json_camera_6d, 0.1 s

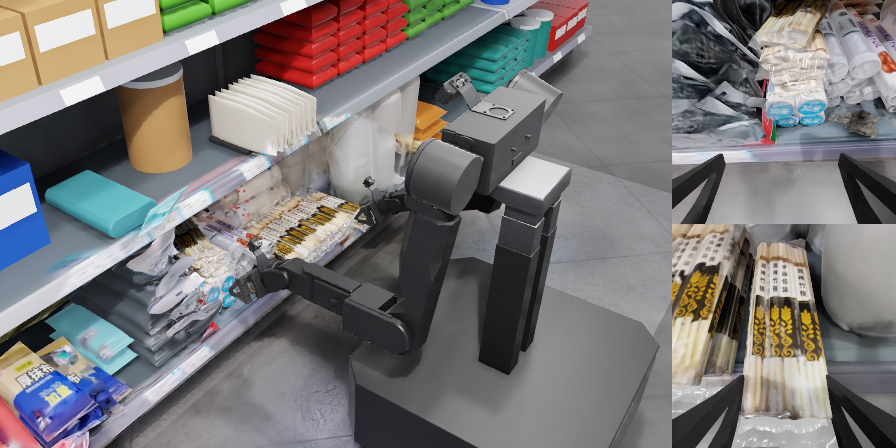R 90 -32 2313, -64 24 73, 59 -45 67, 68. L -228 150 1828, -72 20 67, 58 -35 73, 99. Base. Camera 1325, 0 -83 -56
{"right": {"position": [0.090, -0.032, 2.313], "rotation": [-0.489, -0.859, -0.151, 0.590, -0.453, 0.669], "gripper": 0.068}, "left": {"position": [-0.228, 0.150, 1.828], "rotation": [-0.380, -0.915, -0.134, 0.583, -0.350, 0.733], "gripper": 0.099}, "base": [0.000, 0.000, 0.000]}

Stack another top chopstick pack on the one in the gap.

{"right": {"position": [0.085, -0.031, 2.310], "rotation": [-0.489, -0.859, -0.150, 0.587, -0.451, 0.672], "gripper": 0.026}, "left": {"position": [-0.228, 0.150, 1.828], "rotation": [-0.380, -0.915, -0.136, 0.582, -0.351, 0.733], "gripper": 0.099}, "base": [0.000, 0.000, 0.000]}
